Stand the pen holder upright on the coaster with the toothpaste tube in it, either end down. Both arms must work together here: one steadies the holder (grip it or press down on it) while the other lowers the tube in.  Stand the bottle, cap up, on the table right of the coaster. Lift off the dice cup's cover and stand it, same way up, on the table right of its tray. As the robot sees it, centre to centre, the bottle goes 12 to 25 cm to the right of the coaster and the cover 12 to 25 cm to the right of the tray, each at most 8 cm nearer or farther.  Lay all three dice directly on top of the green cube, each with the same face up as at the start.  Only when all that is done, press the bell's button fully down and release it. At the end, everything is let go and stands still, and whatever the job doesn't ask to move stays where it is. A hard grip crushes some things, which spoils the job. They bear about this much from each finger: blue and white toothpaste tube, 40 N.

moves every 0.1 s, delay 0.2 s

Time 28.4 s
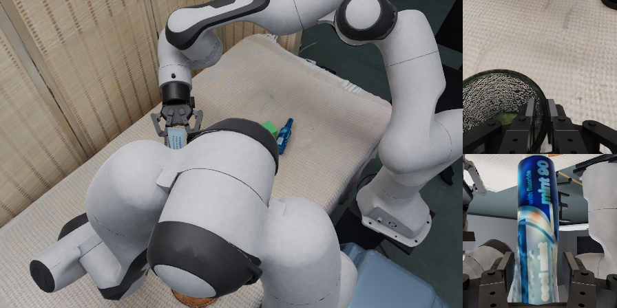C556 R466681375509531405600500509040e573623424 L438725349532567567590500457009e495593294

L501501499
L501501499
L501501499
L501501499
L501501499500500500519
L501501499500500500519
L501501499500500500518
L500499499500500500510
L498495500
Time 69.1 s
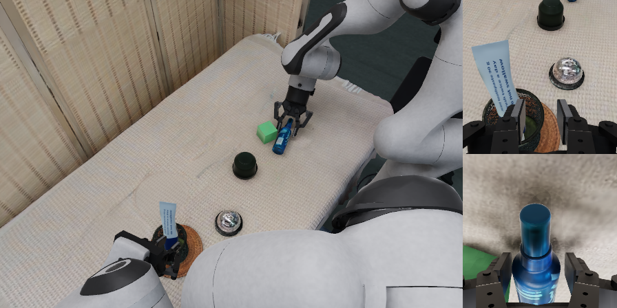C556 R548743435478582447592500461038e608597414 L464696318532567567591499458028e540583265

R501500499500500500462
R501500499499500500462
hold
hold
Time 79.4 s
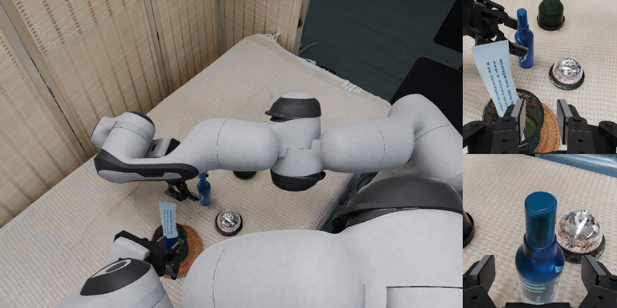C556 R479728372579558481476500403072e534657361 L464696318532567567591499458028e540583265

R502498498
hold
hold
hold
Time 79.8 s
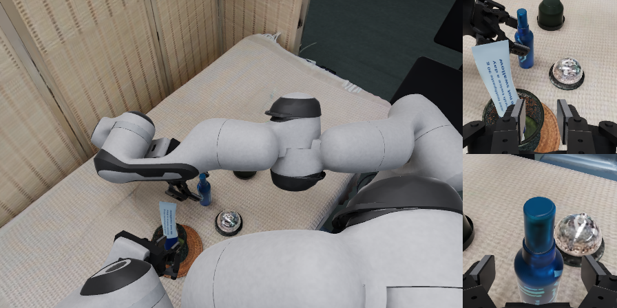C556 R480728371580557480476500403072e534657361 L464696318532567567591499458028e540583265

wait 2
R499488499
R497477500
R495462501
R492450501
R494443506501501503500
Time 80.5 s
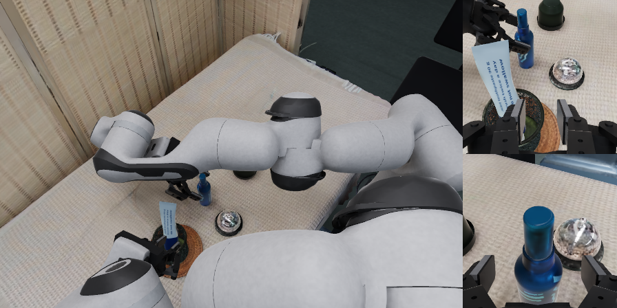C556 R480724371580556481477500403072e534656361 L464696318532567567591499458028e540583265

R496440511501501505500
R504452520502501509500
R518464528502500511500
R532474538502500515500
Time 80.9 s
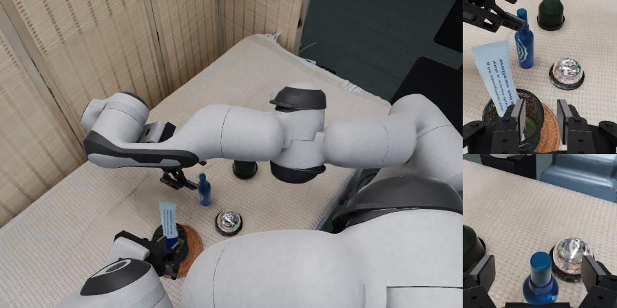C556 R478707373578560481476501403072e536648360 L464696318532567567591499458028e540583265

R537484533501500513500
R550485541501501517500
R548494532500501512500
R556491543501500517500
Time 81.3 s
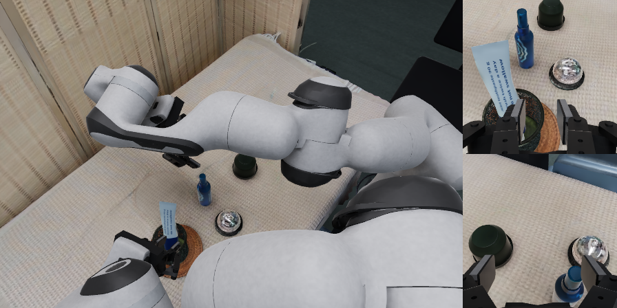C556 R482698384568572486477503403072e542634349 L464696318532567567591499458028e540583265

R563488552501499520500
R569484563503498525500
R576483567502498525500
R580487567501498524500
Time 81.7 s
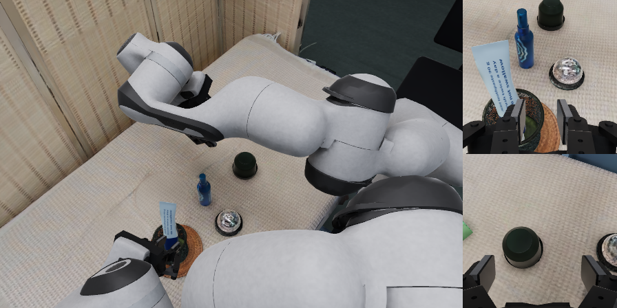C556 R494691401553584490475504403072e554620338 L464696318532567567591499458028e540583265

R581496568500498520500
R580502569500497517500
R578507571501496514500
R576509574501496511500
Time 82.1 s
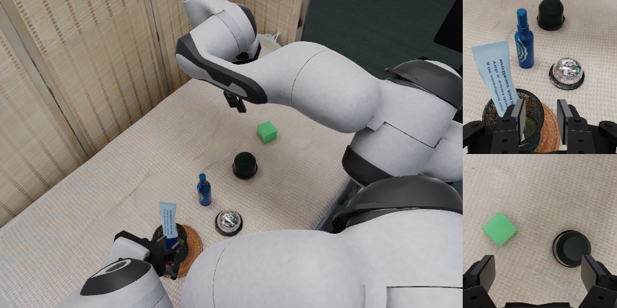C556 R516684423531595492473501404072e567607334 L464696318532567567591499458028e540583265

R575509575502496510500
R573508576502496509500
R572507578502495509500
R571506579501495509500
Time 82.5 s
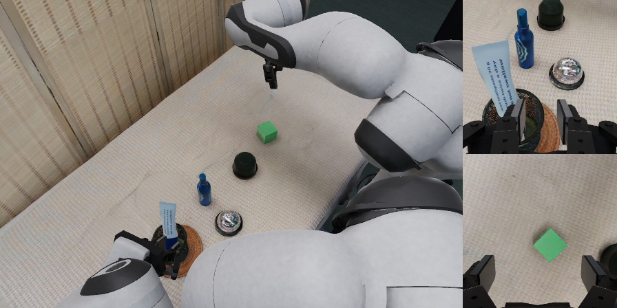C556 R539684445520598495472500404072e572600340 L464696318532567567591499458028e540583265

R570505580501495509500
R569505581501495509500
R566505580501495510500
R562504580501495510500
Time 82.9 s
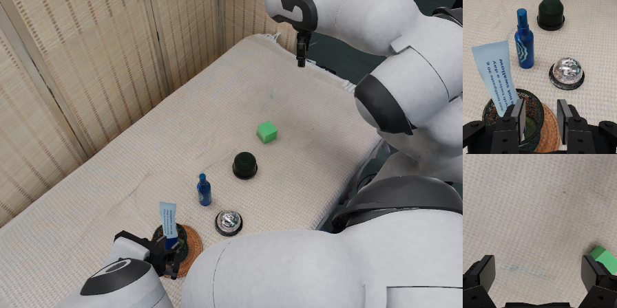C556 R562684468512599498473501404072e576594354 L464696318532567567591499458028e540583265

R548502570501495510500
R534501561501495509500
R518500545501495508500
R507499534501494506500
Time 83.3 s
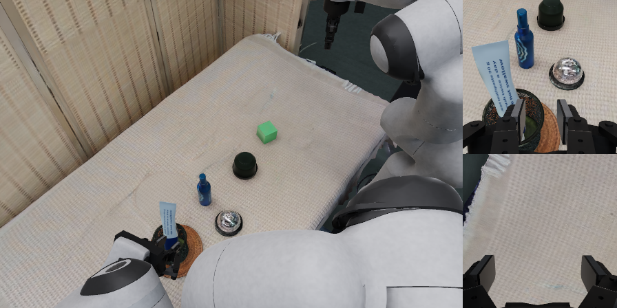C556 R583684488505600499472500404072e587588372 L464696318532567567591499458028e540583265

R498499522501495504500
R494499515502496502500
R493499510502497500500
R494499508502497499500
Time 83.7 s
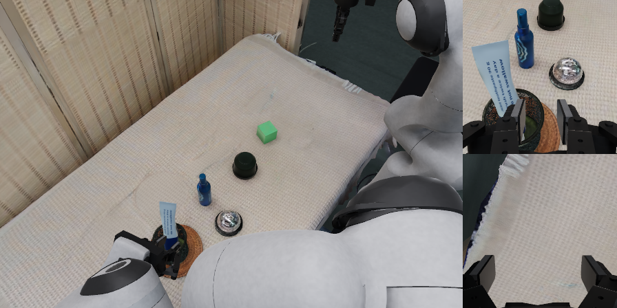C556 R587684494499600498474497403072e597585381 L464696318532567567591499458028e540583265

R495500507502497498500
R497500507502498499500
R498500506
R499500505
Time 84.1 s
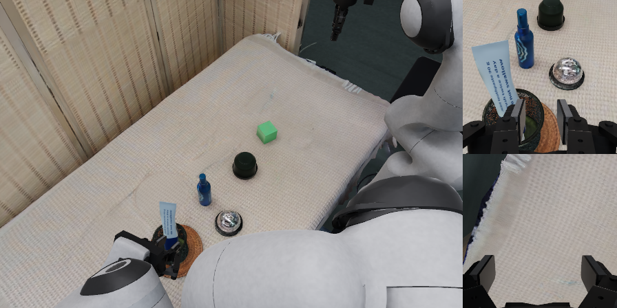C556 R586684495500600499476499403072e599585382 L464696318532567567591499458028e540583265

R500500503
hold
hold
hold
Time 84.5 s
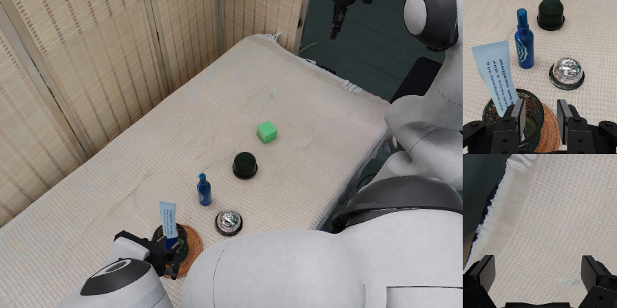C556 R586684497499600500476499403072e600585383 L464696318532567567591499458028e540583265

hold
hold
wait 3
L507502507497502501540
L514503514495503502540
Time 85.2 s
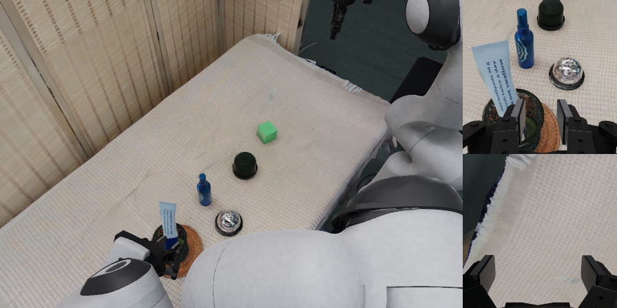C556 R585684496499600499476499403072e601585383 L464696318532567567591499458028e541583265

L529507529491507505540
L540509541487509506540
L549510550485510508537
L553510553485510509529
